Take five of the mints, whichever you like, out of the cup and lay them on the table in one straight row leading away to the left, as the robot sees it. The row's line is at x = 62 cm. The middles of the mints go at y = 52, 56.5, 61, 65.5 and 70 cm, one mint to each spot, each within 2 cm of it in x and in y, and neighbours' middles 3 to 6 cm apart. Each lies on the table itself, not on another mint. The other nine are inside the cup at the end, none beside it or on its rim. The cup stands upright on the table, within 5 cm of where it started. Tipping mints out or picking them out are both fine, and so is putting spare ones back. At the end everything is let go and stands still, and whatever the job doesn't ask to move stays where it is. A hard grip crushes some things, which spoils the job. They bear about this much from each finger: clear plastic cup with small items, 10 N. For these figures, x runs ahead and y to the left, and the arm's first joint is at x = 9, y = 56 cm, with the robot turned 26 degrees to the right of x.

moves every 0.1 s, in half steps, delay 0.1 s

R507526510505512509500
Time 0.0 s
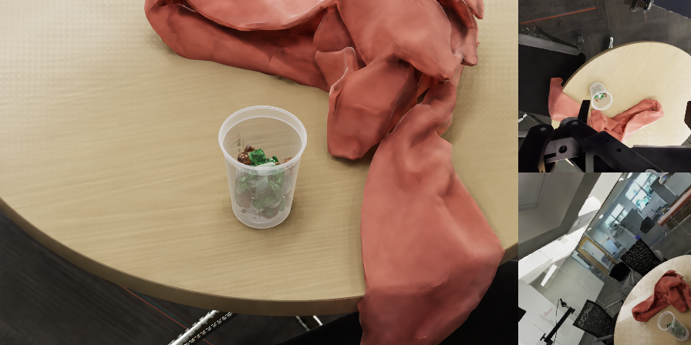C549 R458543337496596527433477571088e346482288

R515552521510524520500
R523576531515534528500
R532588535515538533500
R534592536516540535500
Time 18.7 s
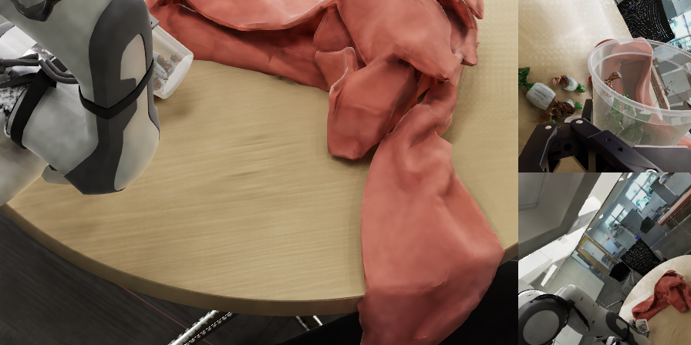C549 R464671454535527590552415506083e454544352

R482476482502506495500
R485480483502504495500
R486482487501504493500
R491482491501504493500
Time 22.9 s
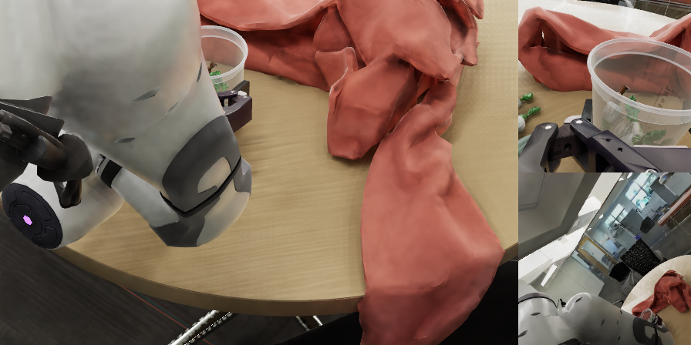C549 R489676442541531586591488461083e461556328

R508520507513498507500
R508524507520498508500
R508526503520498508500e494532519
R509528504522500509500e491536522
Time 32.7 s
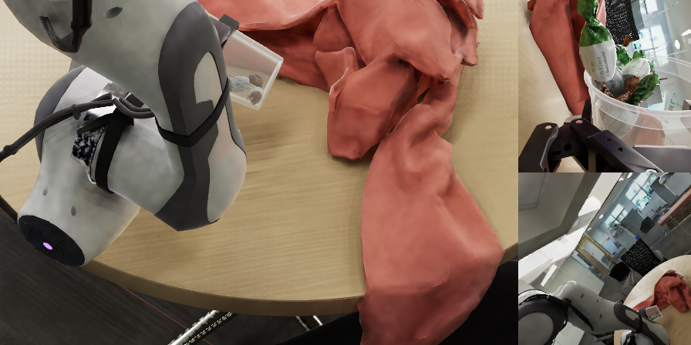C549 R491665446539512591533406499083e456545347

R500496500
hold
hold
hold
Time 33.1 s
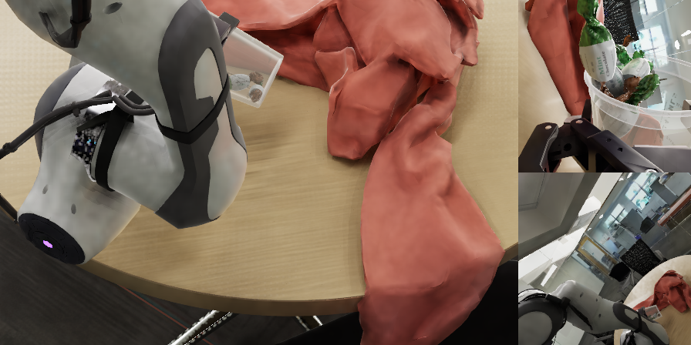C549 R490664446539512591533405499083e456544348

hold
R502500499483494457500
R502500499464490417500
R500500500460488408500
R497502504463490418500
R497500508476494445500
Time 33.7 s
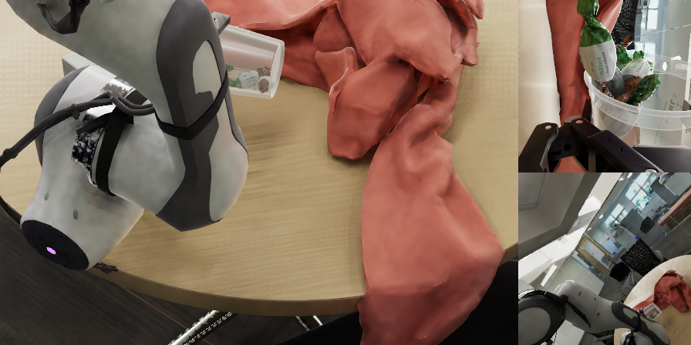C549 R491664445538512591495401515083e455543350

R499498507486498469500
R500500504500504500500
R503502501510506524500
R502502499527512567500
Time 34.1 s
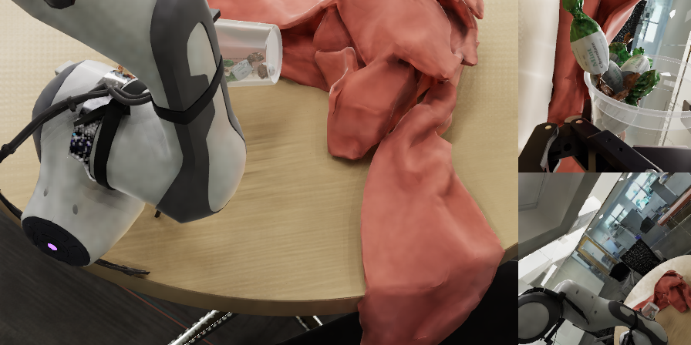C549 R490664446538512592493402516083e454542352

R504502500542516600500
R504504500533512582500
R504508500520508548500
R503512501509504522500
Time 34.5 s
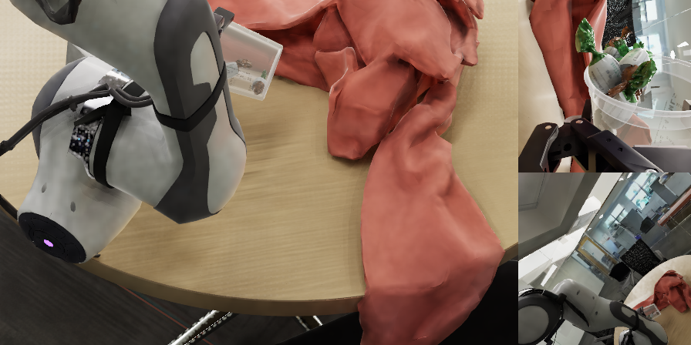C549 R491662445539512591527404501083e455542349

R498514505504502512500
R495516507502502508500
R497514508501502506500
R501514506
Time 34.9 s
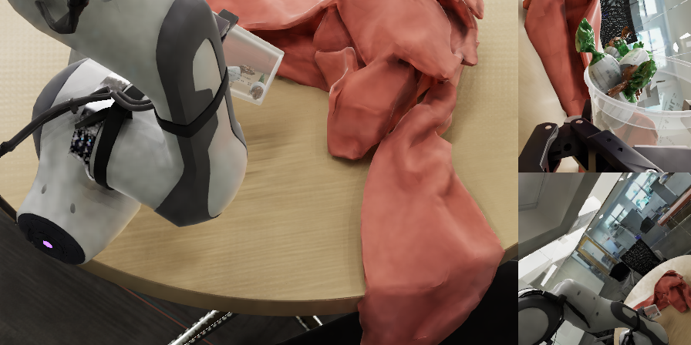C549 R490663445539512591531405500083e456542348

R506510504
R508508503
R508504503
R505502502
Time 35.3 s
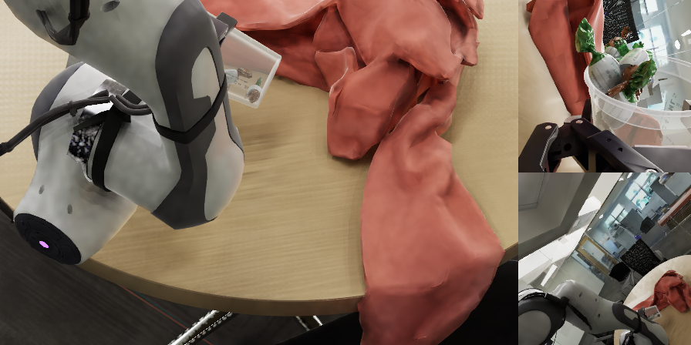C549 R490664445539513591533405499083e456543347

hold
hold
hold
hold
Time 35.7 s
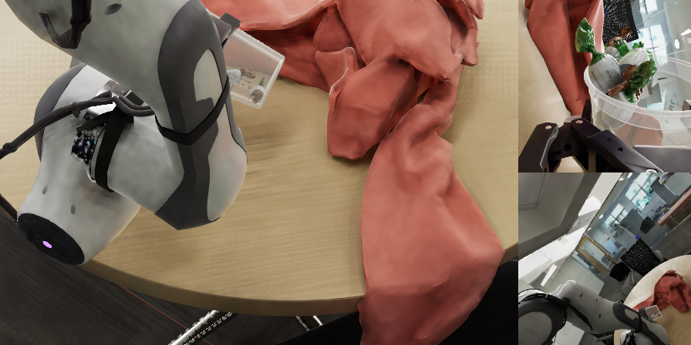C549 R491664445540512591532405499083e456544347

hold
R498500501508500520500
R498500501517504538500
R507500483521504550500
R518500464522506552500
R525502449522506552500
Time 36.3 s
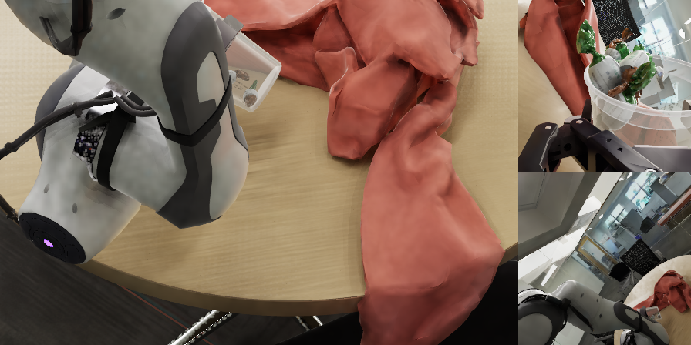C549 R492664443538513592554416490083e457544343

R528502441522506552500
R524500441520506553500
R520500443520504553500
R516498444520504553500
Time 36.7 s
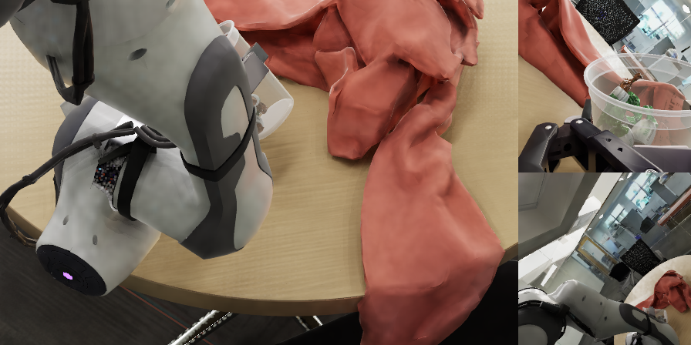C549 R497665434537513592573435480083e460545336

R513498446521504554500
R513498446521506554500
R513498446521506554500
R512498444520506553500
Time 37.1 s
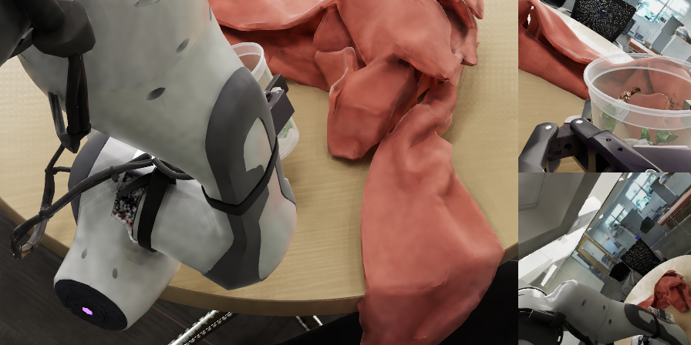C549 R501666426536514592587459472083e461545330

R512498444518504553500
R512502444518504553500
R512506444519504555500
R512520449516504544500
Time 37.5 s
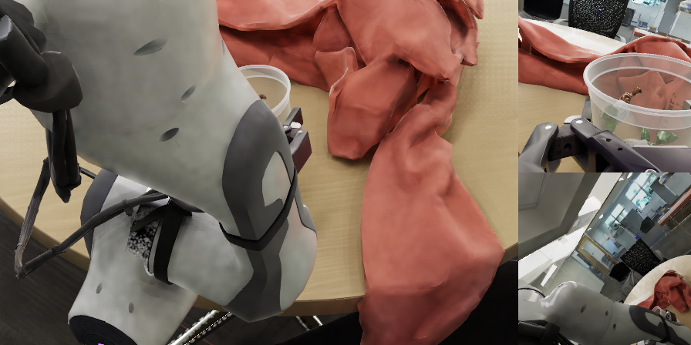C549 R504667419535515593593483468083e462545325

R513534455513504534500
R508534471508502520500
R502538486506500512500
R498540496504500507500
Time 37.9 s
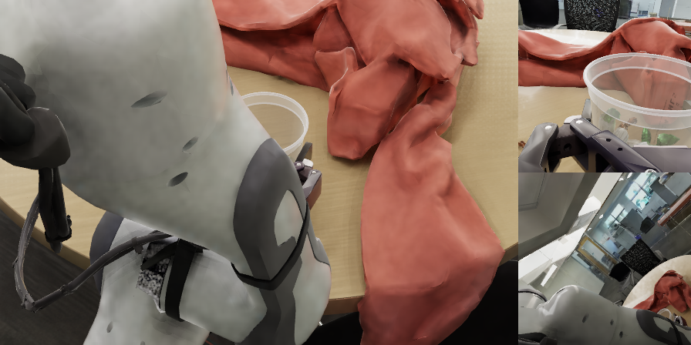C549 R505671413535516592594496465083e462548321

R498530501
R499524503
R499518503
R499518503503496501505
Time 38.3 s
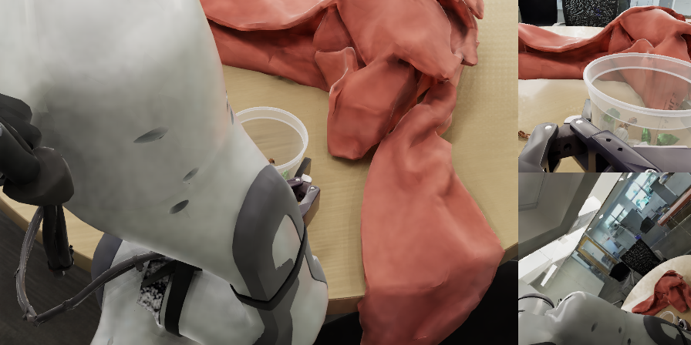C549 R506675413535515592593497465083e462552321

R497522504503496501505
R495526503
R495528503
R495526503
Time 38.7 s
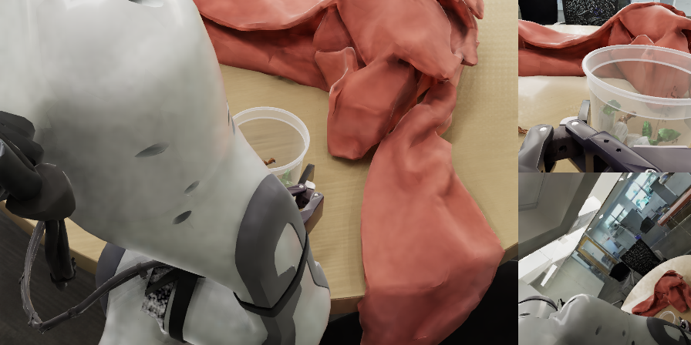C549 R506678413535515592594497465088e462554321

R495524503
R495520503
R495514503
R496508505
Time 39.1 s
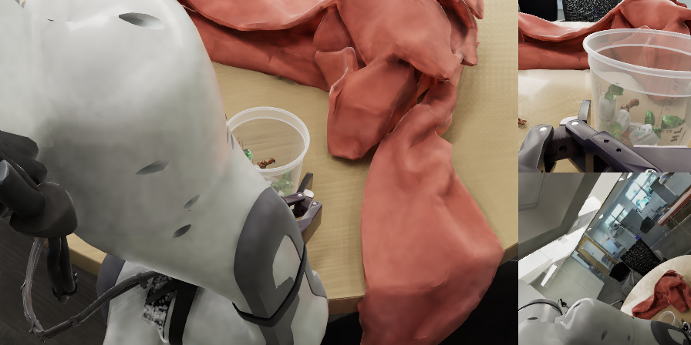C549 R506681412535516592594497465088e462557322

R496502505
R495500503
R495500503
R495500503
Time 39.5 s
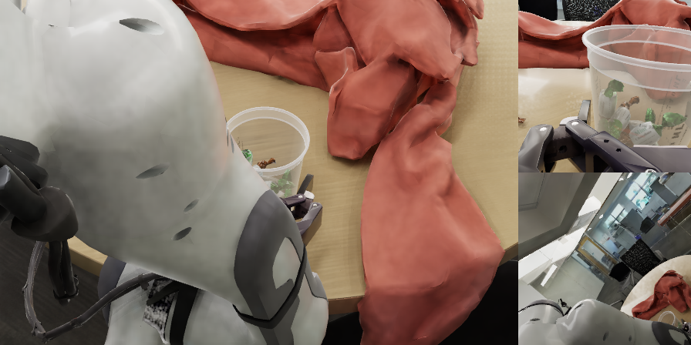C549 R506681413535515592594498465088e462557322

R495500503
R496500502
hold
hold
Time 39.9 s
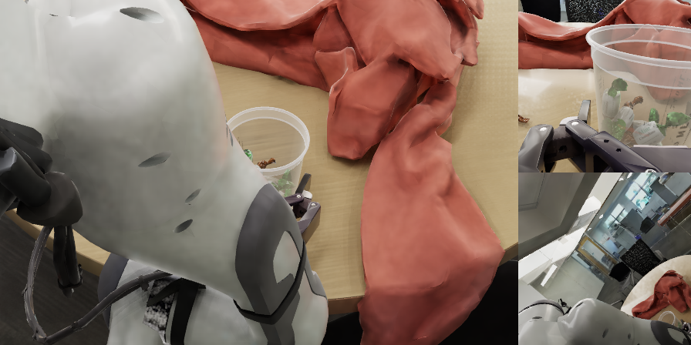C549 R505681413534515593594498466088e462557323

hold
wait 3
R490494471
R480490443
R478488439
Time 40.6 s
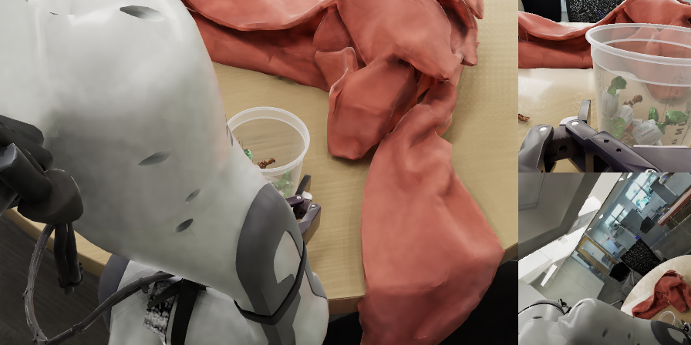C549 R505682411533515593594498467088e462557323

R471476425494496496500
R465464419489488492500
R470460437489488492500
R469448448483482484500
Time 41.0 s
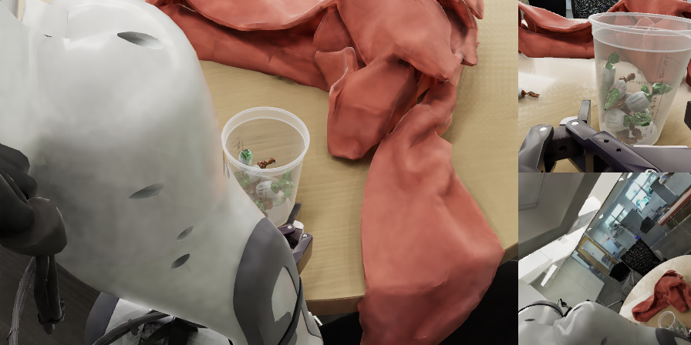C549 R502682400530516594595496471088e462554319

R465442457477474481500
R460432466471466474500
R460426471466462473500
R460422483463462472500
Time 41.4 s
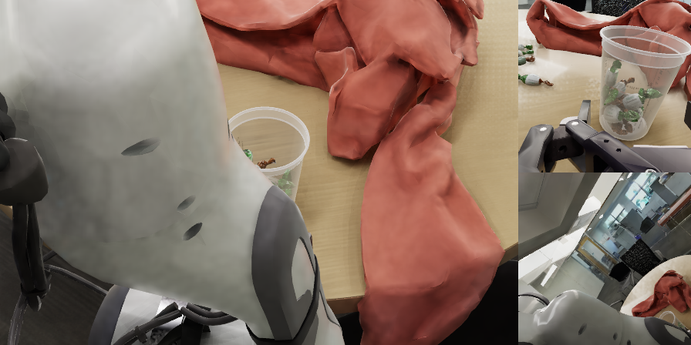C549 R499675395518522596598485485088e462543319

R461420493460460471500
R457422504460460471500
R455424509462458470500
R454430515462460470500
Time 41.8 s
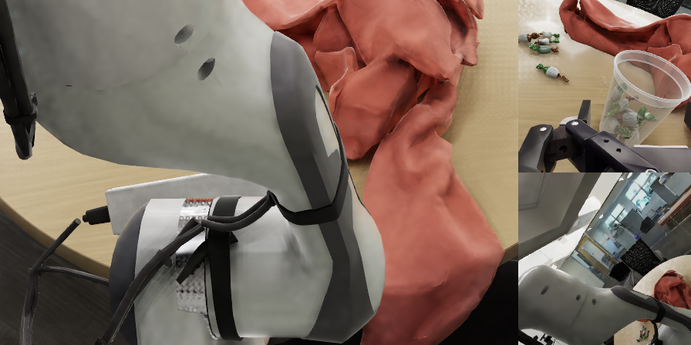C549 R497663397501538592595471510088e457526326

R454438519464460469500
R451450527464460469500
R449460533464460469500
R452474538464460469460
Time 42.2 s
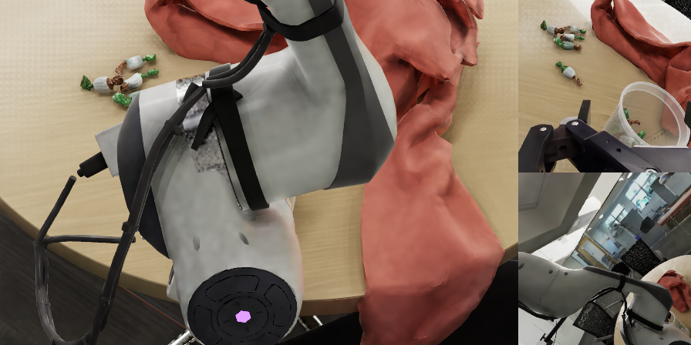C549 R493657403491551586588464531088e452516334

R453484540464460469460
R458492542467460470460
R460498541467460470468
R465502541466460473478
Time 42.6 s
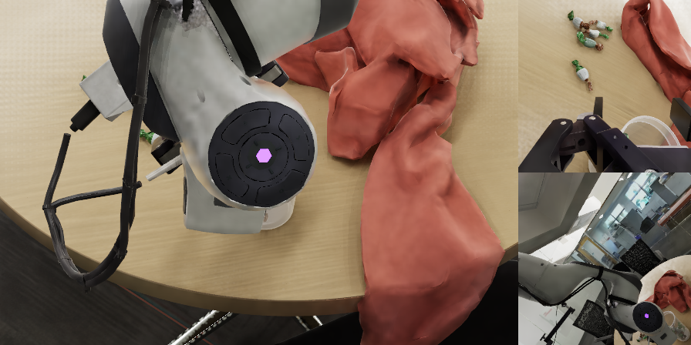C549 R487655412482566573573459554057e446510344

R473504543466462473487
R479504547468464472495
R482506548468464472500
R482510548468464472500
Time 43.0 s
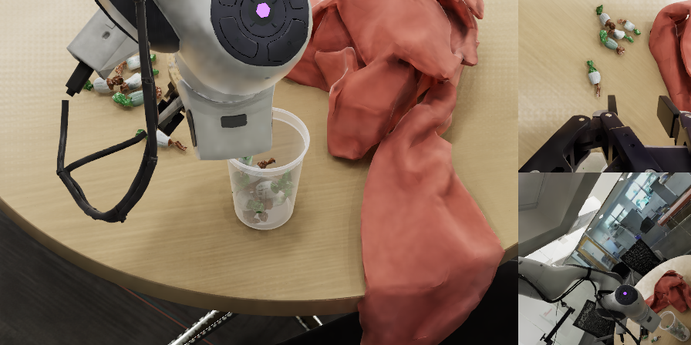C549 R482656421478579558555461574044e439508354

R483514547468464472500
R484520548469464471500
R486526548469464471500
R488536547469464471500
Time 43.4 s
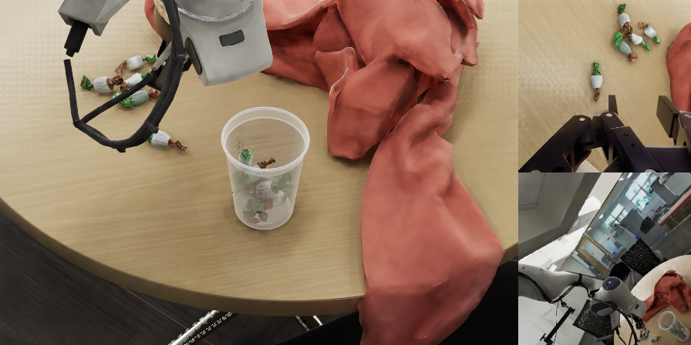C549 R478657429478589540534469589043e432509365

R490544546469464471500
R492550545469462471500
R493552544469462471500
R502542530480474479500
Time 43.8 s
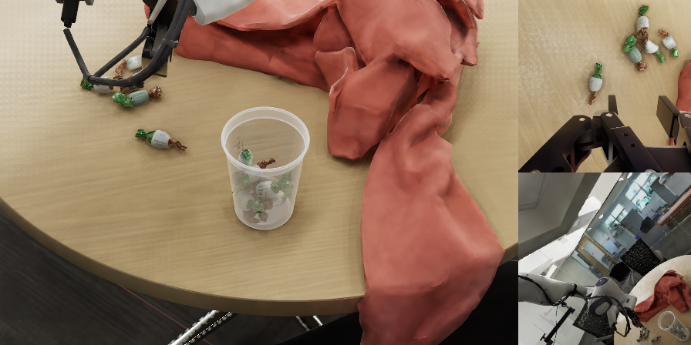C549 R473662437484596521512481597043e423512375

R506540529483476480500
R507538523484478481500
R509536522484478481500
R506528517488484486500
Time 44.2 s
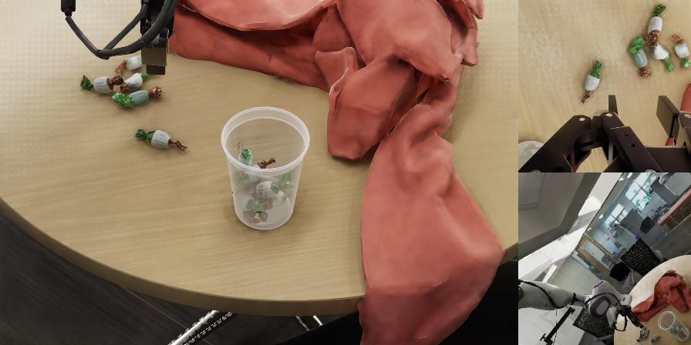C549 R472666441491599510499489599043e417518382

R502526517489484488500
R505524513490486489500
R505522513491486491500
R502522513489488492500
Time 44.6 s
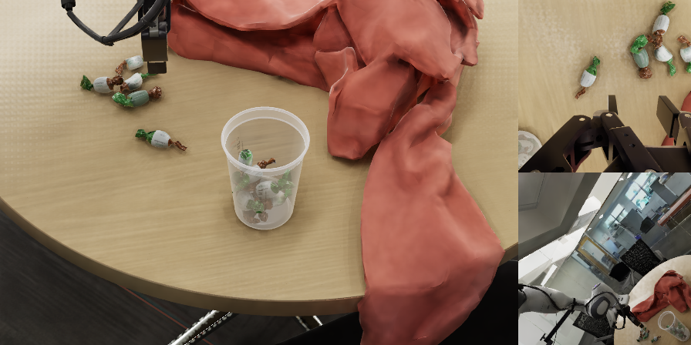C549 R471668444496600505491495599043e412521386

R499522512490488494500
R499522512490488494500
R501520511492488493500
R503516505494492496500
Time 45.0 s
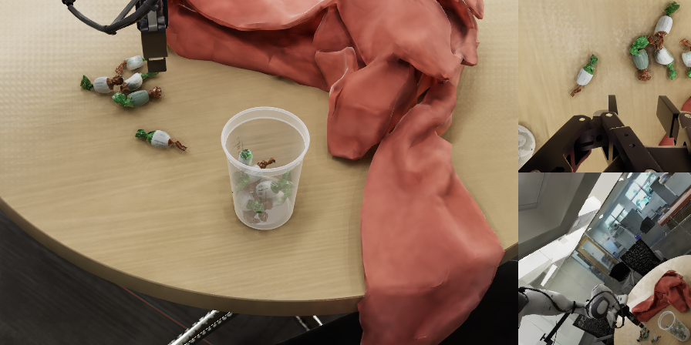C549 R471670446499600500486499599043e410524388

R503514501496496497500
R505510497
R505508497
R505508497
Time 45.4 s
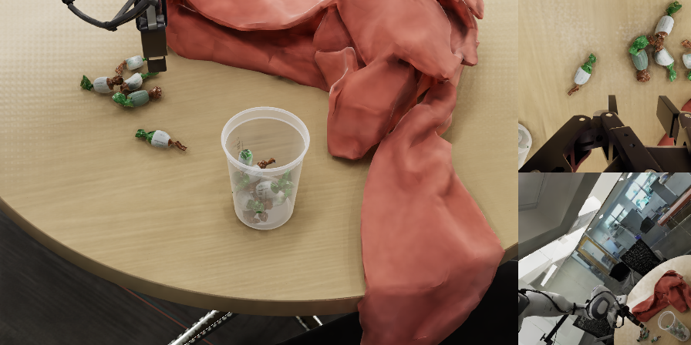C549 R471671447500600499485501599043e409525389

R503508496
R501508497
R501506497
hold
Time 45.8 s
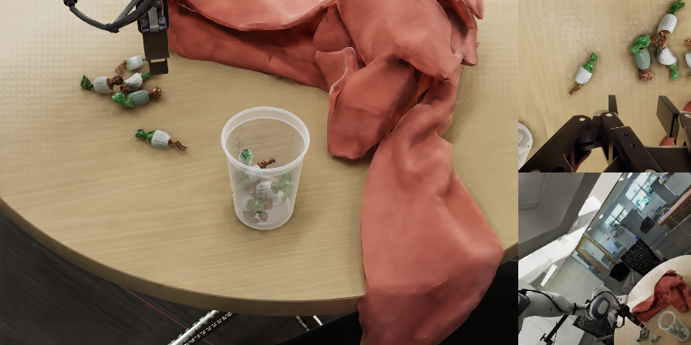C549 R471672446500600499485501599043e409526389

hold
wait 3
R480508508500502500500
R461520516500506500500
R439532525500512500500
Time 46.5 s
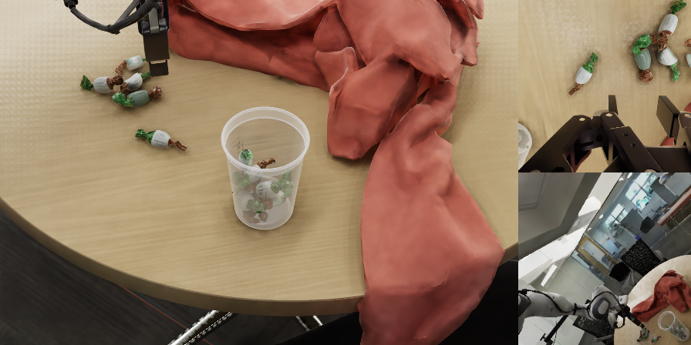C549 R469673447500600498485502599043e407527391

R423542533500518500500
R416548538503522501500
R429552536504524498500
R446552530504522498500
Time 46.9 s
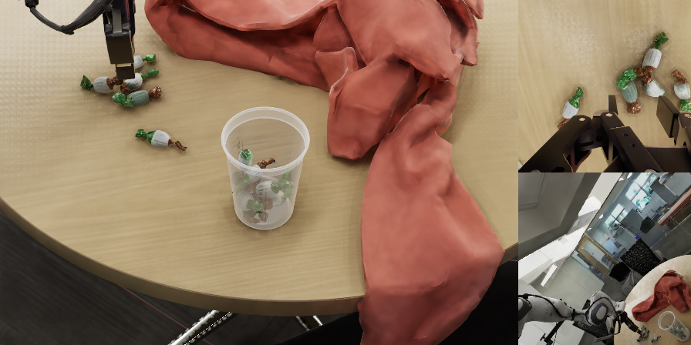C549 R457678451499600497492503600043e402530393

R464550525505520497500
R477544521505516497500
R489530517505512497500
R494526514505510497500
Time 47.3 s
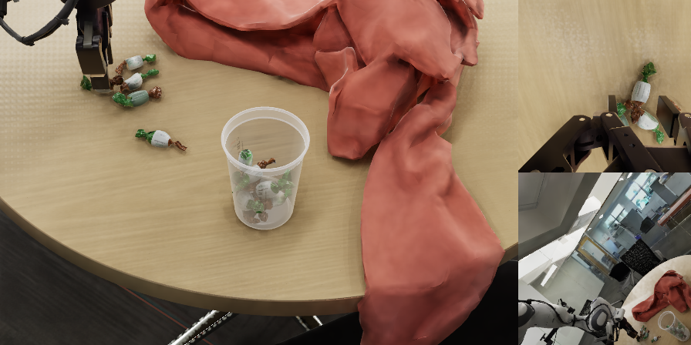C549 R452685453499600496497504600043e399535395

R498524514506508499500
R499524512506508499500e512520501
R499526512506506499500
R499526512506506499500
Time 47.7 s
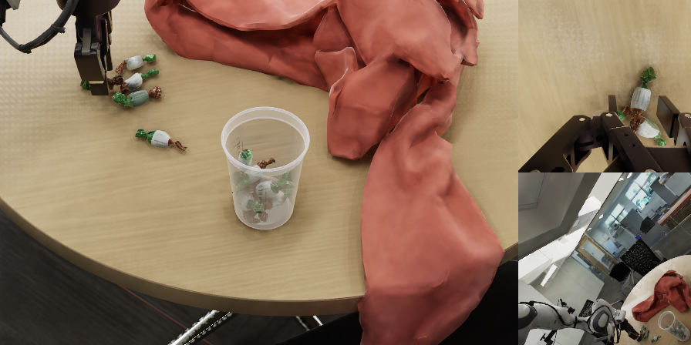C549 R452687453499600496499504600043e399538395

R501524511506506499500
R501520511506506499500
R501518511506506499500
R500514509506506499500
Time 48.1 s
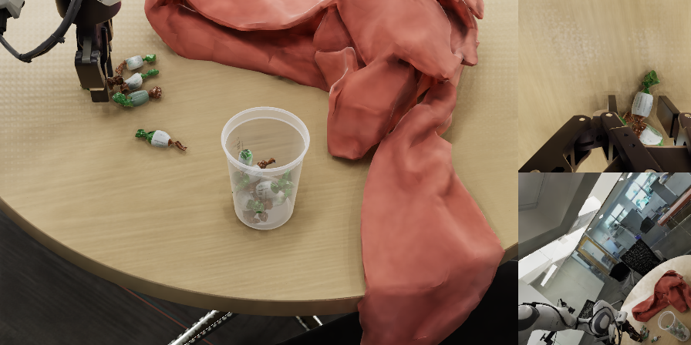C549 R452690453500600496499504600043e399540396

R500510509506506499500
R500506509504506500500
R500504509504504500500
R500504509504504500500
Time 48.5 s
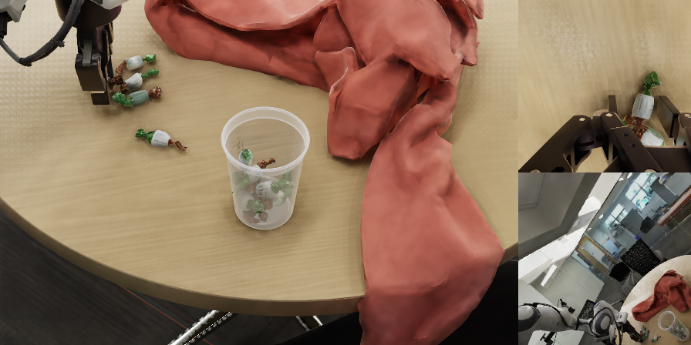C549 R452691453500600497499503600043e399541396

R499504507504504500500
R500504504
hold
hold
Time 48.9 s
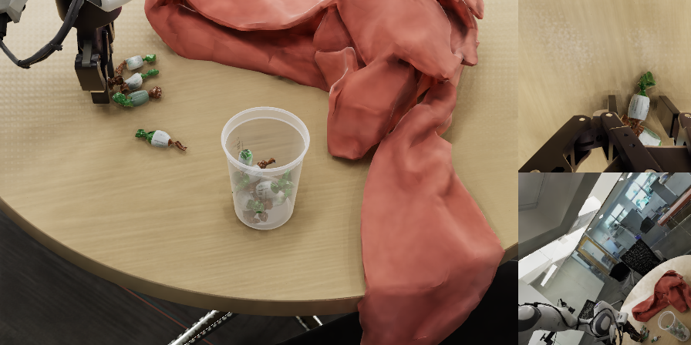C549 R452691454500600499501501600043e400541395

hold
hold
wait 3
R499500498500500500460
R499500498500500500460
